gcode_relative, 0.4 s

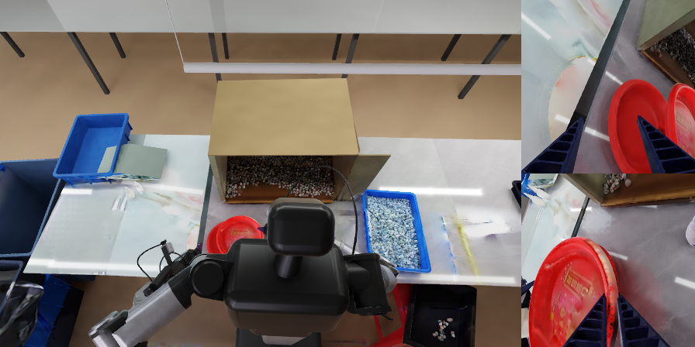R 294 86 92, 36 73 -58, 38 -68 -62, 13. L 199 363 83, 81 -16 -57, 28 -74 61, 63. Camera -194 44 1327, 53 4 -85, 4 -100 -2

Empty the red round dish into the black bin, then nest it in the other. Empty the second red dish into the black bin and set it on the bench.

T1 G91 G1 X0.0 Y8.5 Z-6.1 A-0.3 B0.1 C0.3 S0.0
T2 G91 G1 X0.0 Y0.0 Z0.0 A0.0 B0.0 C0.0 S64.0
